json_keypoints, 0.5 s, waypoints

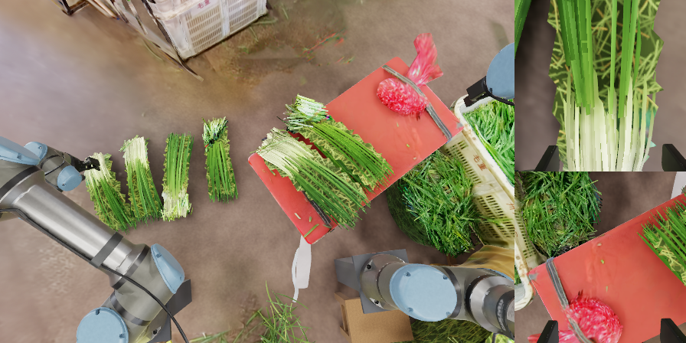R 406 -575 712, 0 1 -100, -4 100 1, 87. L 541 695 139, -1 0 -100, -35 94 0, 88. Camera 148 -20 1329, 25 -1 -97, -13 -99 -2
{"right": {"points": [405.3, -575.5, 831.7, 408.0, -628.2, 711.3, 403.7, -521.0, 712.1]}, "left": {"points": [542.4, 694.7, 258.6, 522.6, 745.1, 138.8, 560.0, 644.2, 138.5]}}

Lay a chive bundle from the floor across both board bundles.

{"right": {"points": [405.2, -575.5, 831.7, 407.9, -628.2, 711.3, 403.8, -521.0, 712.1]}, "left": {"points": [527.2, 686.2, 166.1, 507.8, 735.7, 45.8, 545.2, 634.8, 46.4]}}
